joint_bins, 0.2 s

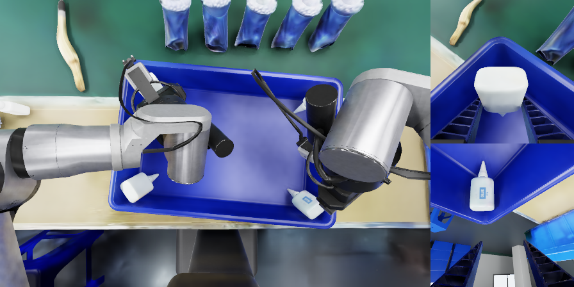R joints -113 -70 102 -114 -119 101 -67, 212 -288 230, -42 -34 -84, 63 -78 0, 66. L joints -94 41 -91 -102 52 94 -36, 471 156 138, 56 43 -71, 59 -81 -3, 56. Camera 300 -1 700, 6 -1 -100, 0 -100 1

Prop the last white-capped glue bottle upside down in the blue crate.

128 128 128 128 128 128 128 164 132 120 121 137 116 128 120 37
